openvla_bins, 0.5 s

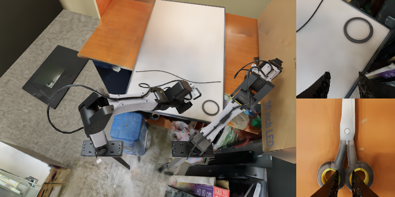R 595 -68 1017, 7 27 96, 96 24 -14, 19. L 197 19 832, 64 7 77, 42 81 -42, 39. Camera 899, -1 -45 -89

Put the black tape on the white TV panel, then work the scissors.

132 125 136 127 125 124 16 128 128 128 128 128 128 109
